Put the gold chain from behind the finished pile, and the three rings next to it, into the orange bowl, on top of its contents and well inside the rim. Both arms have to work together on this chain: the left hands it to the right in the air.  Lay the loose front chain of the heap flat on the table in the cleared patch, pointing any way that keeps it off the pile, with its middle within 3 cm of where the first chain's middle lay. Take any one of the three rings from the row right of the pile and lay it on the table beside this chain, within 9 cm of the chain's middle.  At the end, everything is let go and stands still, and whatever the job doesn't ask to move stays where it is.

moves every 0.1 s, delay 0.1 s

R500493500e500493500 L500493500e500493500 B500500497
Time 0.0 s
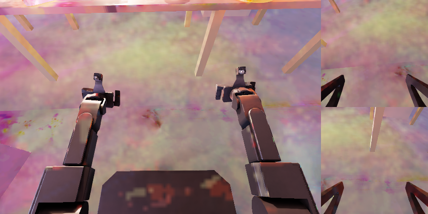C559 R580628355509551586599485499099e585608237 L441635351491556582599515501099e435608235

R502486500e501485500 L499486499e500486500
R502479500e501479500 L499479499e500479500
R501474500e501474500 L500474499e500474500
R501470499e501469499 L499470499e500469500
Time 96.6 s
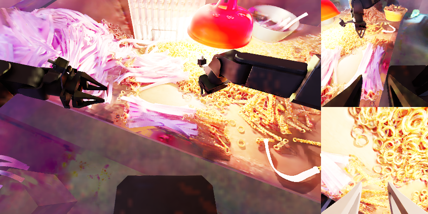C559 R548622337494600502588504547041e609548293 L459588311594533501501501400041e379552251

R486506518502474502500
R487505520502475501500
R490506518502477501500
R492507516502479501500
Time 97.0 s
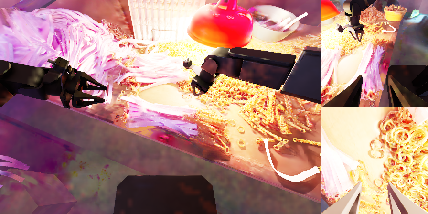C559 R540625341488599499562508578041e603546297 L459588311594533501501501400041e379552251

R498508513502485500500
R499507511502489499500
R497512509501493499500
R495517511501497499500
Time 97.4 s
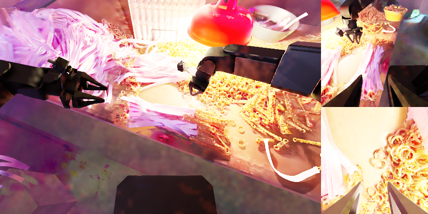C559 R537628344486599498543508590041e598545301 L459588311594533501501501400041e379552251

R497521508
R500523504
R504518499
R503512497e498510497
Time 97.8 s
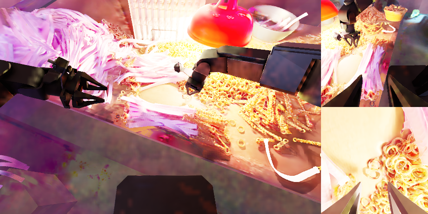C559 R535633348485599500542507591041e593547302 L459588311594533501501501400041e379552251

R501504498
R498502500
hold
hold
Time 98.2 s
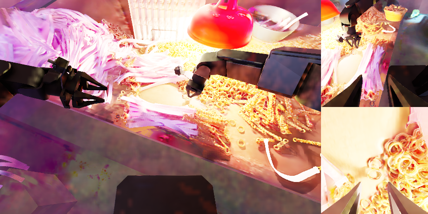C559 R536635347487599499542507591041e592549302 L459588311594533501501501400041e379552251

hold
hold
hold
hold
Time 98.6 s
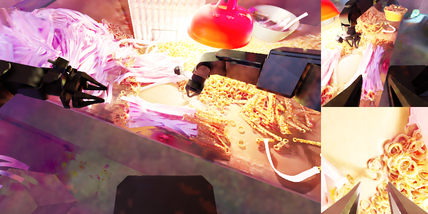C559 R536635347486599499542507591041e592549302 L459588311594533501501501400041e379552251

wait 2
R499506499
R498511498
R498510497
R499509498
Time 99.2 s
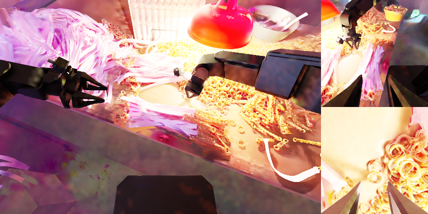C559 R535638346487599499542507591041e591550302 L459588311594533501501501400041e379552251

R501508500
R501509500
R501510498
R502510499
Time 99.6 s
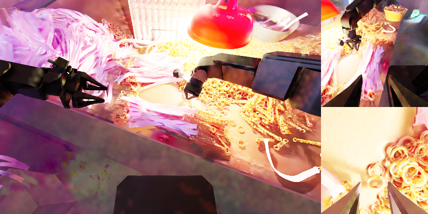C559 R534640347486599499542507591041e589552302 L459588311594533501501501400041e379552251

R502510498
R502507498
R502505498
R502503499
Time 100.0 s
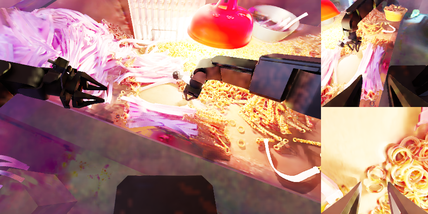C559 R534642347486599499542507590041e588553302 L459588311594533501501501400041e379552251

R502502499
R502502498
R502502498
R501501499
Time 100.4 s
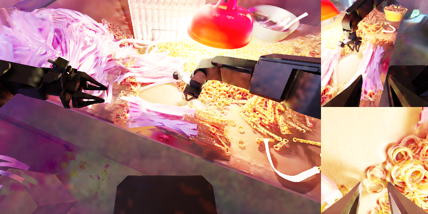C559 R535643347486599499542507591041e588553302 L459588311594533501501501400041e379552251

hold
hold
hold
R501500500500500500469
R501500500500500501469
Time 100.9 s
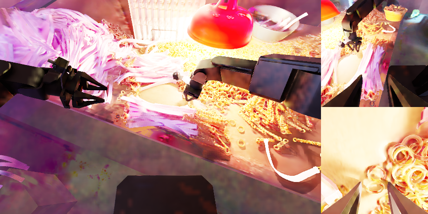C559 R535643347486599499542507591035e588553302 L459588311594533501501501400041e379552252

R501500500500500501481
R500500499500500500484
R500500499500500500484
R500500500500500500484
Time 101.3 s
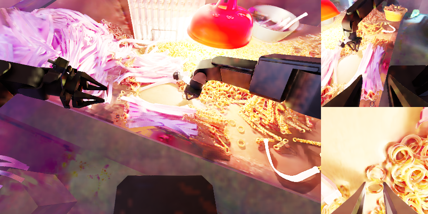C559 R535643347486599499542507591026e588553302 L459588311594533501501501400041e379552251

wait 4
R501494503
R503488507
R502480509
R502473510
R501456507
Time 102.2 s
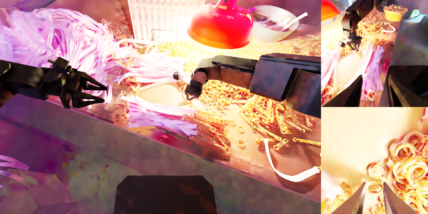C559 R536641346488599497541508591026e589552302 L459588311594533501501501400041e379552251

R500445503
R510444493502500502490
R521450484502500501490
R542464473502500500490e555485470
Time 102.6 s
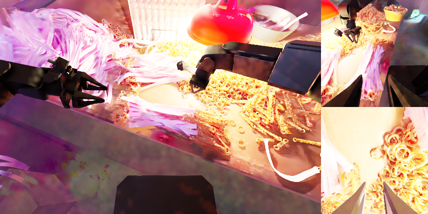C559 R538627345489599497543507590026e597545301 L459588311594533501501501400041e379552251

R554473470502500500490e557486462
R561476471501501498490
R563482468499502495490
R561480471500502496490
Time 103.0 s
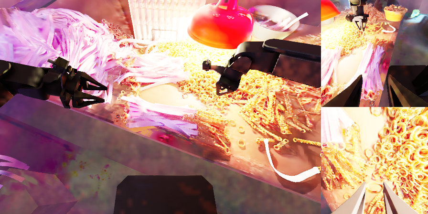C559 R563616333493600498545505589026e620537286 L459588312594533501501501400041e379552251

R562480472501501496490
R565479474501502495490
R565479475501502495490
R564479476501502495490
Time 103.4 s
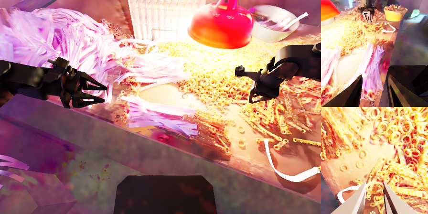C559 R589610321500600496547504588026e635529270 L459588311594533501501501400041e379552251

R565478477502503495490
R565479475502503495490
R565480472502503495490
R564482470502503495490
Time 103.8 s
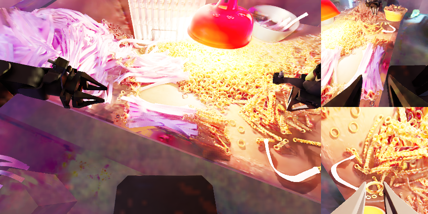C559 R614605310506600495549501587026e644520253 L459588311594533501501501400041e379552251

R565483469502504495490
R565485466501504495490
R566487463501505494490
R564490459501505494490
